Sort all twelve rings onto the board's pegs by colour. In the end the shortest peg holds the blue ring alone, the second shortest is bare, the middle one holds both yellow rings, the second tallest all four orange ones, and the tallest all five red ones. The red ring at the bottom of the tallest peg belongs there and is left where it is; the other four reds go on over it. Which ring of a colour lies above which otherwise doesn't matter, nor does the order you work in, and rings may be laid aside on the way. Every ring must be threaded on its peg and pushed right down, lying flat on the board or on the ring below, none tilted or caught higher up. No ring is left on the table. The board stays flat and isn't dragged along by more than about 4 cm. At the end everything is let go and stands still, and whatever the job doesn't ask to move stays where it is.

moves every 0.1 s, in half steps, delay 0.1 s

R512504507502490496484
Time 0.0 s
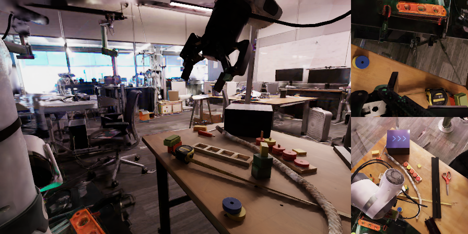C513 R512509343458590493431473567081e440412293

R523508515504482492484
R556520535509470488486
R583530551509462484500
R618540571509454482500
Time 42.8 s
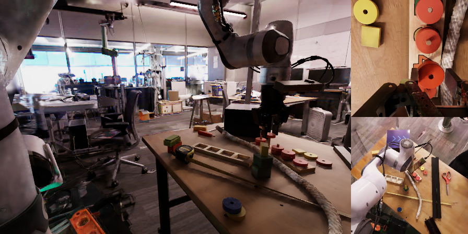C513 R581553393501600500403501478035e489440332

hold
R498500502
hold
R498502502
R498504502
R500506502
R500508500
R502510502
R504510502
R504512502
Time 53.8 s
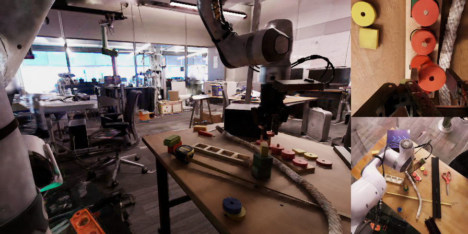C513 R580552393501600500402501479035e488439331

R504506504
R504506504
R504506504
R504504502
R504504502
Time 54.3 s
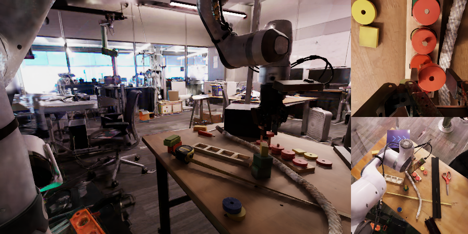C513 R580553393501600500403501477035e488440331

R504502500
R504500500
R504498500
R504498502
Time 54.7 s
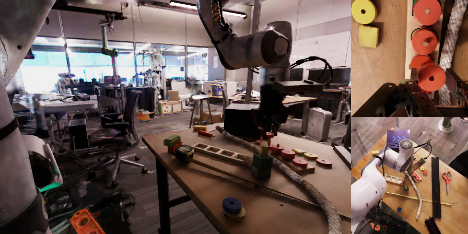C513 R580553393501600499403501476035e489440331

R502498502
R502498504
hold
hold
hold
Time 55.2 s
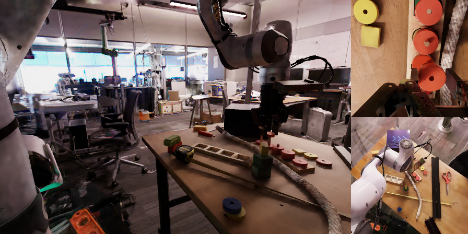C513 R581553393502600499403501476035e488440331

hold
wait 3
R500500500
R504502500
R504504500
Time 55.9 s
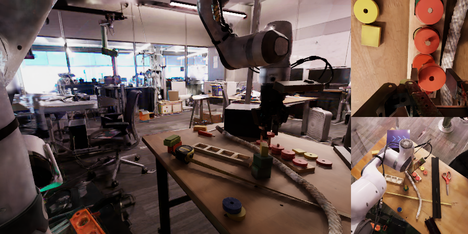C513 R581553393501600500403501477035e489440332

R502506500
R500506500
R500506500
R500506500
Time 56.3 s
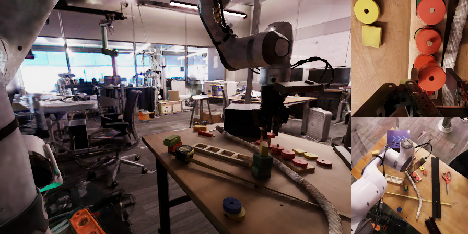C513 R582554394501600500403501477035e489441332

R502506502
R502506502
R502508502
R502508502
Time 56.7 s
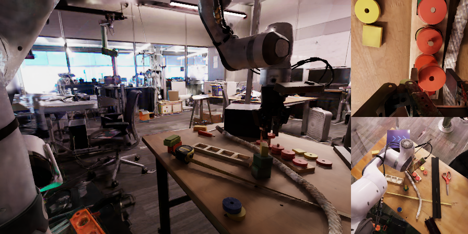C513 R582554394501600500403501477035e489441332

R500506500
hold
hold
hold
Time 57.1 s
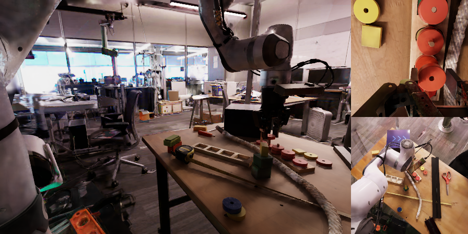C513 R582555394501600500403501477035e490442332

hold
R502502502
R506506504502500498490
R504512502
R504520500
R502528500
R502534498
R502532496
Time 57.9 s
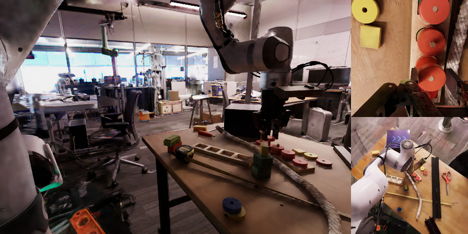C513 R582557394501600500403501477035e491443333

R500530496
R496520494
R492514492502500500490
R492506492502500500521
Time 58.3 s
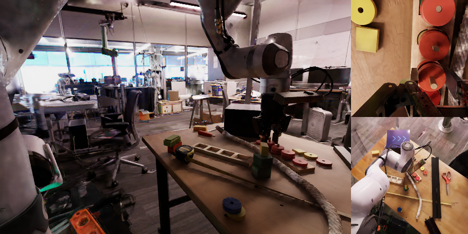C513 R582561394501600499403501477035e492444334

R494500492502500500521
R491490489500500502529
R485480485498498504521
R492472459498498504512
